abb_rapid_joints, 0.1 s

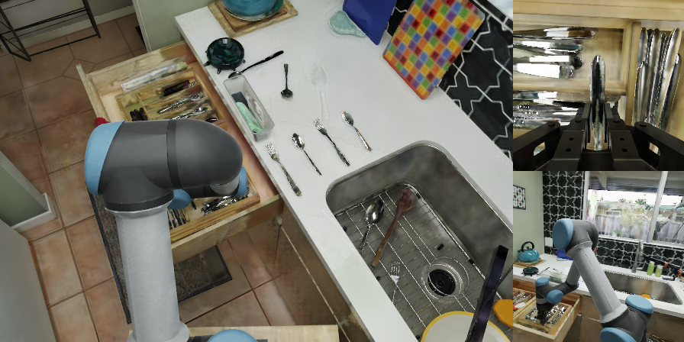R joints -177 -46 115 -158 -90 156, 530 166 -136, 0 0 -100, -45 89 0, 11. Camera -91 -41 1058, 51 -1 -86, -2 -100 0
MoveAbsJ [-176.7,-46.4,114.8,-158.2,-89.9,156.4], vmax, fine, tool0;
g_MoveTo 11.2;

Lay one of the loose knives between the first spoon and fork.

MoveAbsJ [-176.7,-47.0,114.9,-157.6,-90.1,156.4], vmax, fine, tool0;
g_MoveTo 0.0;
